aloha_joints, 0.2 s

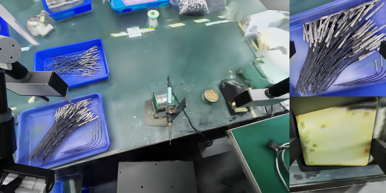R joints 118 -79 -90 -87 11 115 -4, 454 -377 26, 1 0 -100, 6 -100 0, 60. L joints -110 -87 103 -111 -10 132 -16, 457 420 137, -4 1 -100, -3 -100 -1, 82. Camera 257 79 638, 39 -1 -92, -1 -100 0
[-1.926, -1.513, 1.798, -1.938, -0.177, 2.305, -0.280, 1.00, 2.062, -1.376, -1.573, -1.527, 0.195, 2.004, -0.074, 0.74]

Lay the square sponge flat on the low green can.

[-1.926, -1.513, 1.798, -1.938, -0.177, 2.305, -0.280, 1.00, 2.058, -1.375, -1.572, -1.566, 0.199, 2.038, -0.072, 0.66]
